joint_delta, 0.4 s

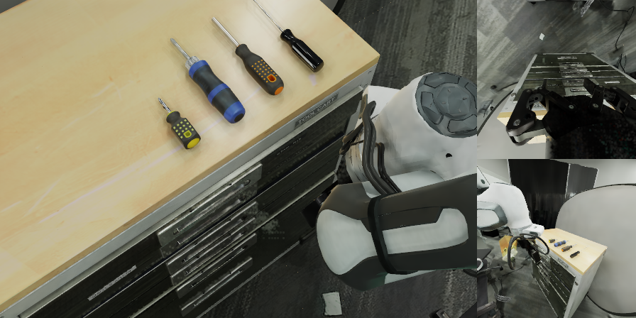R joints -26 -3 21 -160 18 171 -22, 434 -56 -6, 24 0 -97, 0 100 0, 88. Camera 228 276 767, 39 -29 -87, -60 -80 0

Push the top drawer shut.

done
